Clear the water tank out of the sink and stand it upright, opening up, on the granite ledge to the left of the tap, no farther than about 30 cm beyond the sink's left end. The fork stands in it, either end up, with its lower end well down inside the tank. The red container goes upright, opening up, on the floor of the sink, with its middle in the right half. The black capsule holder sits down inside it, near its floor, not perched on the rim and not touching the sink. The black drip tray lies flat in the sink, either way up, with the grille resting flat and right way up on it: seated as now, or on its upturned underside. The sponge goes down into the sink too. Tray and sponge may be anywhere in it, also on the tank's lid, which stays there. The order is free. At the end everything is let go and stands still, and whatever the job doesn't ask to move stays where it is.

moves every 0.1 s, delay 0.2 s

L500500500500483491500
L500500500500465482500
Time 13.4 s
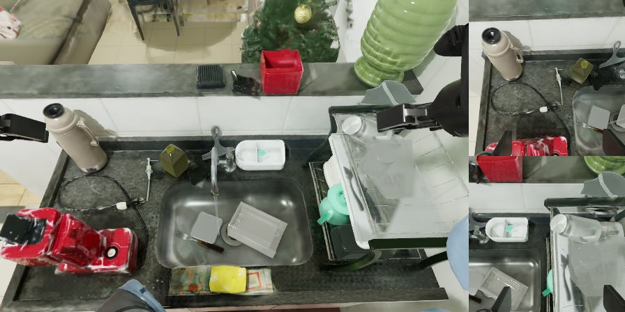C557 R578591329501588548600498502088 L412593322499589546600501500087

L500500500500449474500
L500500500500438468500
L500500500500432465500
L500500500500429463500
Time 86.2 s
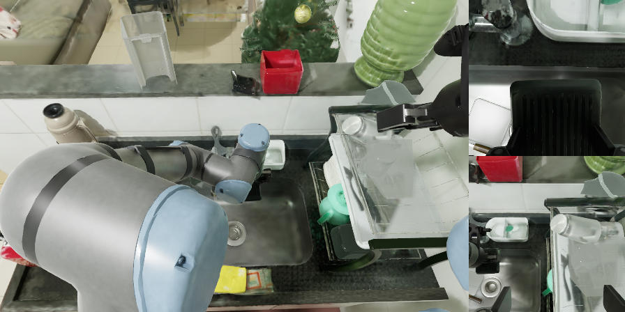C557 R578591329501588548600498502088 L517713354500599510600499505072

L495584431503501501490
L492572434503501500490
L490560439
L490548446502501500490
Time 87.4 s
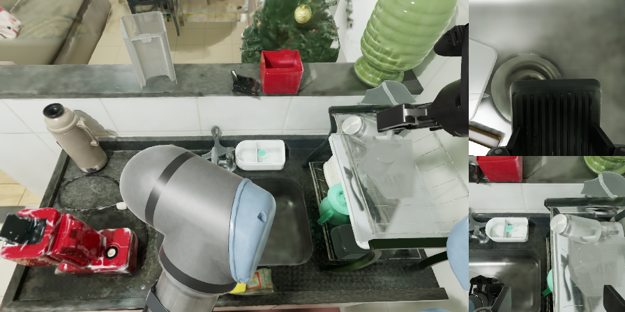C557 R578591329501588548600498502088 L514748324500599515600500503072

hold
hold
hold
hold
hold
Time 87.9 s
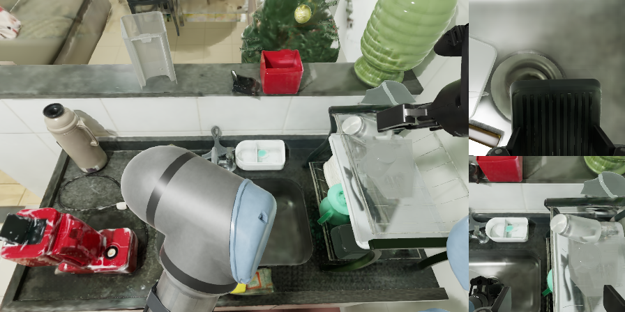C557 R578591329501588548600498502088 L514749323500599515600500503072

L499504500498500500490
L498508499496500500490
L497511499494500500490
L497512500493500500490
L497510500494500500490
L497510500494500500490
L498509500495500500490
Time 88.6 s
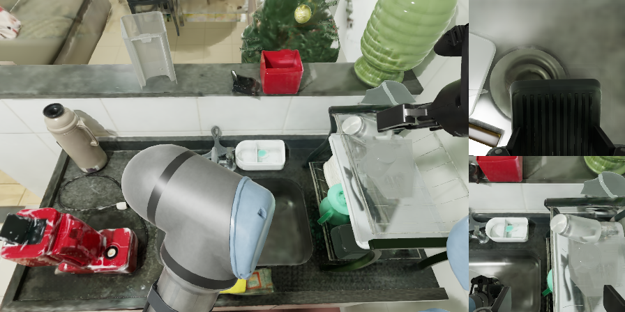C557 R578591329501588548600498502088 L513751322500599510600500503072

L498509500495500500490
L498509500495500500490
L498508501495500499490
L498508501495500499490
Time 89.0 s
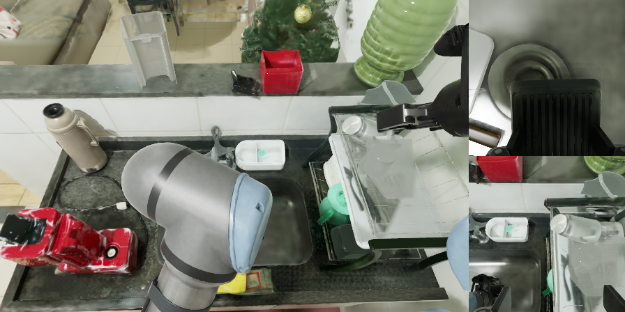C557 R578591329501588548600498502088 L513753322499600506600500502072

L498507501496500499490
L498506501497500500490
L499505501
L499505501
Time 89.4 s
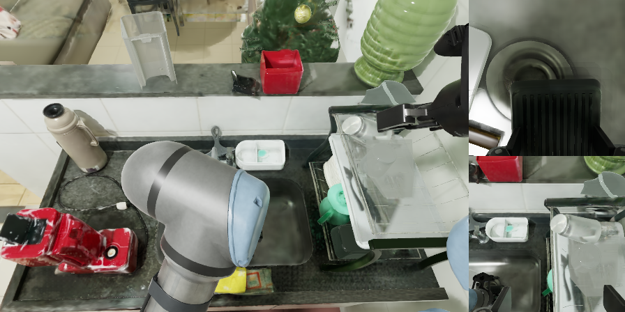C557 R578591329501588548600498502088 L512755322500600502600500502072

L500504501
L500504501499500500490
L500504501
L500504501
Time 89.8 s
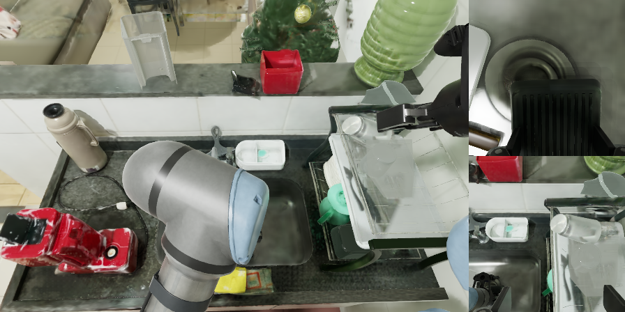C557 R578591329501588548600498502088 L512756322500600501600500502072

L500504501
L500504502
L500504502
L500503502
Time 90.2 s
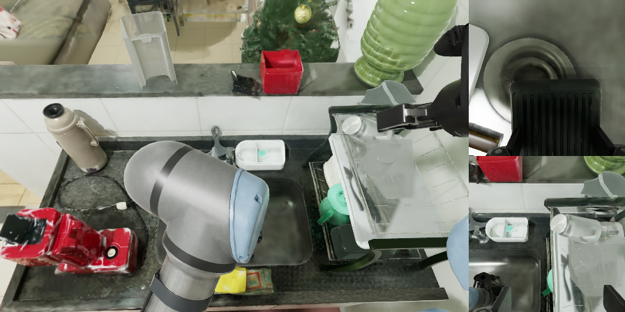C557 R578591329501588548600498502088 L512757321500600500600500502072

L500503502
L500503502
L500504501
L500504501
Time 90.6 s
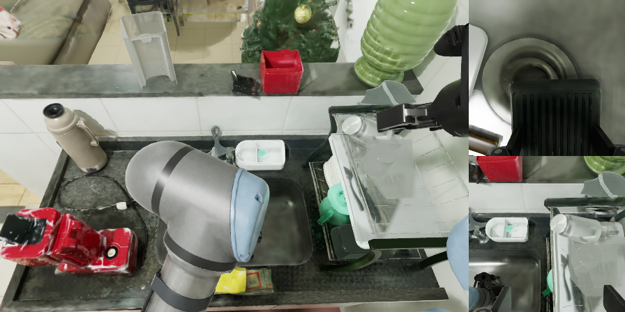C557 R578591329501588548600498502088 L512758322500600500600500502072

L500503501
L500502501
L499502500
L500500500
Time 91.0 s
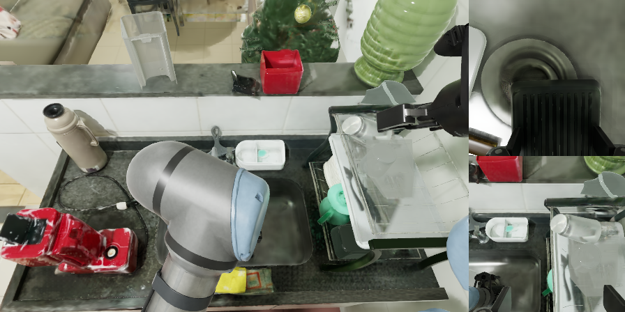C557 R578591329501588548600498502088 L512759322500600501600500502072

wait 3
L500500500500500500516
L500500500500500500516
L500500500500500500516
L500500500500500500516
L500500500500500500516
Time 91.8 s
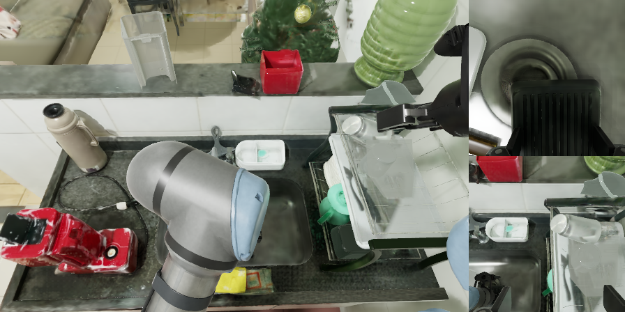C557 R578591329501588548600498502088 L512759322500600501600500502072

hold
hold
hold
hold
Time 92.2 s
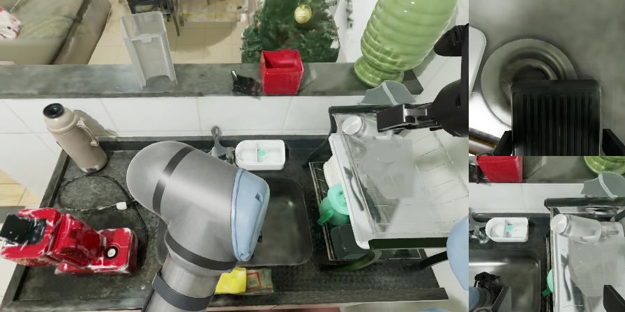C557 R578591329501588548600498502088 L512759322500600501600500502087

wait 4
L500494500
L500488500
L500487500
L500482501
L500480501
L500482501
L501486501
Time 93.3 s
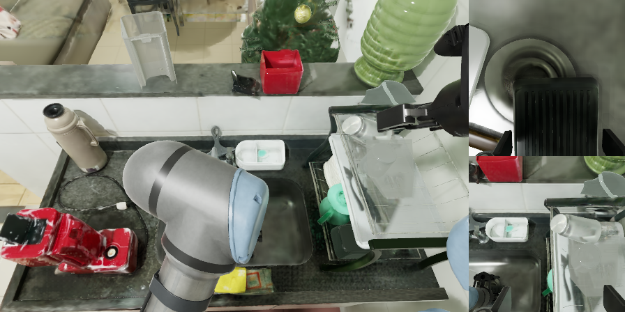C557 R578591329501588548600498502088 L512756322500600501600500502087

L501491501
L501494501
L500497501
L500498501
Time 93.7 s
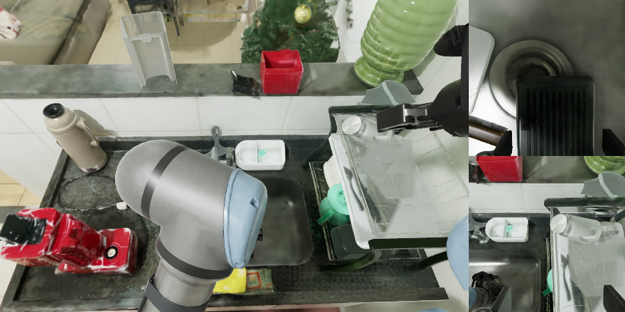C557 R578591329501588548600498502088 L512753322500600501600500502087

hold
hold
hold
hold
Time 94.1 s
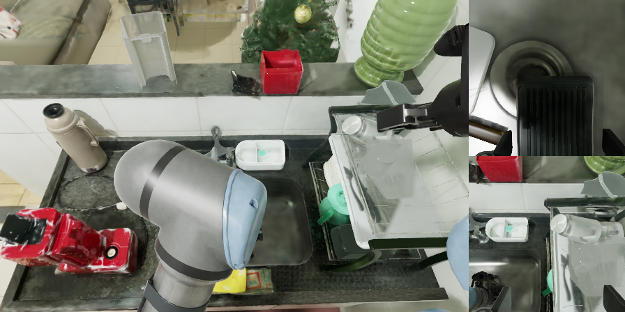C557 R578591329501588548600498502088 L512752322500600501600500502087

hold
L497500499500508500460
L494500499500516500460
L491499498500523500460
L490499498500528500490
L489499498500531500460
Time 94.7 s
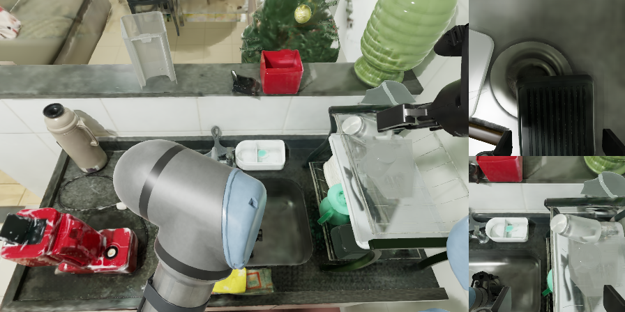C557 R578591329501588548600498502088 L511752322500600501600500495078

L488499498500532500470
L488499498500533500485
L488499497500533500485
L488499497500533500490
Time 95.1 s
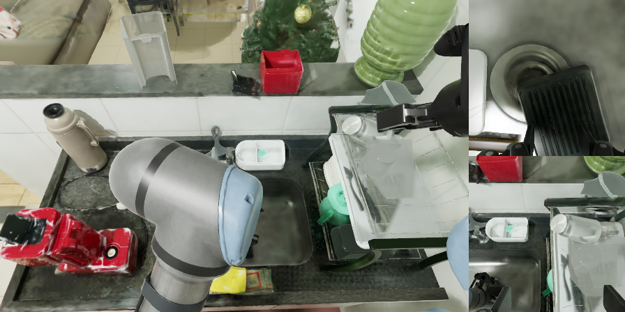C557 R578591329501588548600498502088 L508752321500600501595500469042

L488499497500533500500
L488500498500533500500
L488500498500533500500
L488500498500533499500
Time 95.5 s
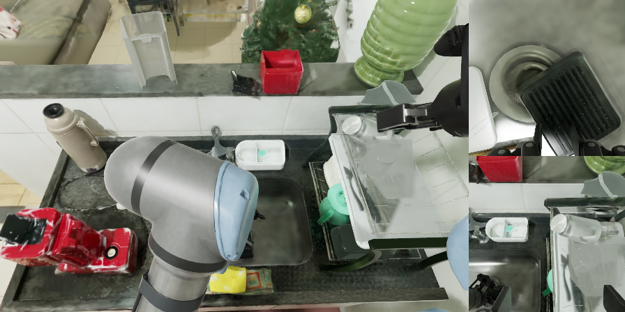C557 R578591329501588548600498502088 L506752320500600501583500444032

L488500498500533499500
L488500497500533499500
L488501497500533499500
L488501497500533499500
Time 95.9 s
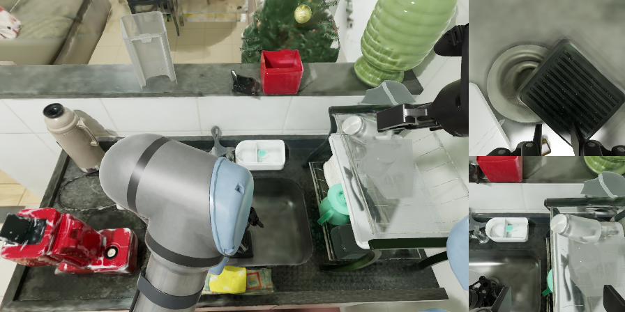C557 R578591329501588548600498502088 L503752320501600500565500424032

L488501498500533498500
L487502497500533498500
L488502497500532498500
L490502497500525498500
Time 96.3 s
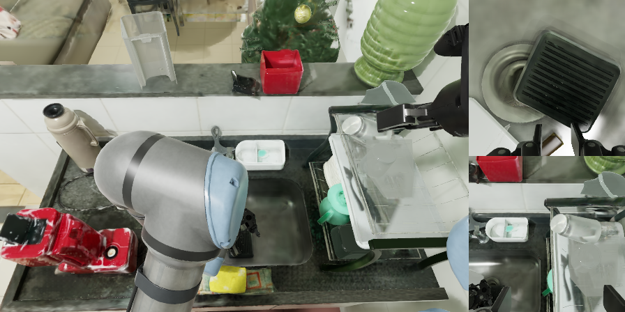C557 R578591329501588548600498502088 L500752319502600500541499409032

L491503497500523499500
L491503497500522499500
L492503497500521499500
L492503497500520499500
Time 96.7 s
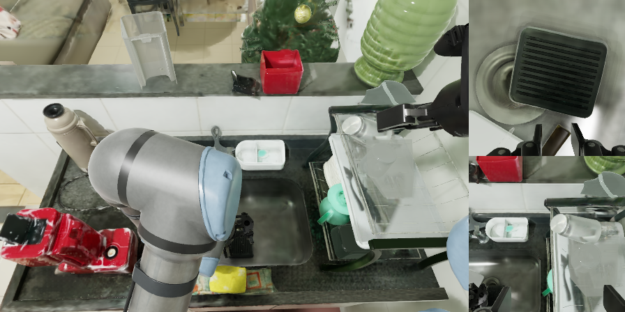C557 R578591329501588548600498502088 L497752319503600500521499402032

L493503497500519498500
L493503497500518498500
L494503498500517499500
L494503498500515499500
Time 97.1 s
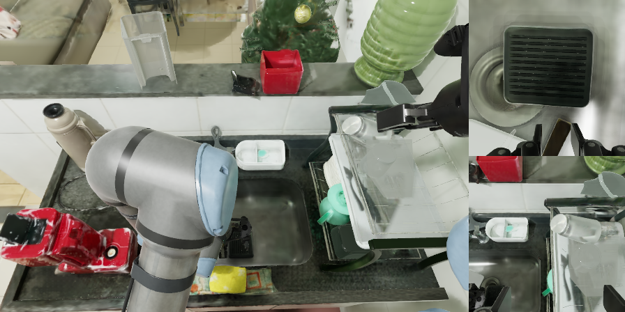C557 R578591329501588548600498502088 L496752319504600500504499400032

L495503498500514499500
L495503498500513499500
L495503498500512499500
L495503498500511499500
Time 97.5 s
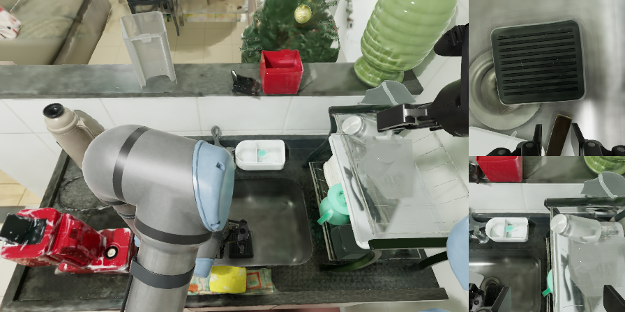C557 R578591329501588548600498502088 L494753318505600499491500400032

L496502498500510499500
L496502498500510499500
L496502498500510499500
L496502498500510499500
